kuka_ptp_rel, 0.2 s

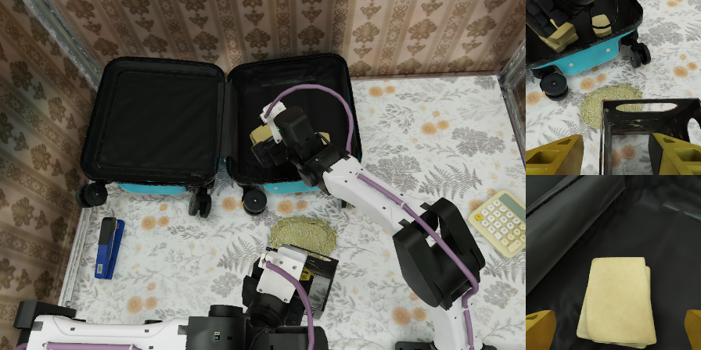R joints 37 121 93 -9 3 -1, 467 57 133, 65 45 -62, 60 -80 5, 82. L joints -92 79 75 -62 -49 -59, 135 16 252, 76 -24 -60, -31 -95 -1, 41. Camera 14 -12 898, 41 11 -90, 5 -99 -10

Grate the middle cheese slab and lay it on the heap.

R: PTP_REL {A1 -0.55, A2 5.04, A3 3.59, A4 0.94, A5 -0.93, A6 -0.12}
R: GRIP(82.8)
L: PTP_REL {A1 3.74, A2 -0.90, A3 -4.30, A4 5.58, A5 2.65, A6 3.91}
L: GRIP(39.0)
